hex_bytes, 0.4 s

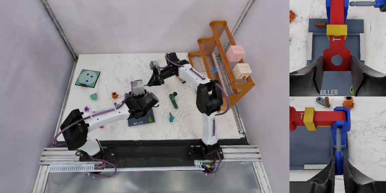R 21 805 556, -92 37 -17, -17 2 98, 12. L -45 806 444, -13 55 82, 98 -3 17, 41. Camera 953, -1 87 50, 100 1 0

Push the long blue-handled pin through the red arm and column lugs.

80E8188287F680B7EEFFF800800800800800800FFF
